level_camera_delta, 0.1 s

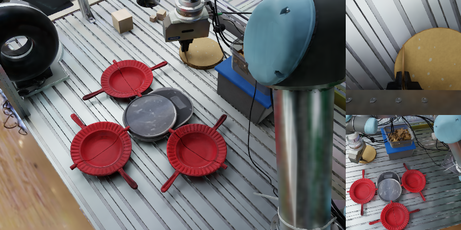R 58 694 790, 0 100 0, 98 0 19, 2. Camera 729, 2 81 59, 100 -2 0

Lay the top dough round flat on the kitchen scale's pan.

R526458505500500500498
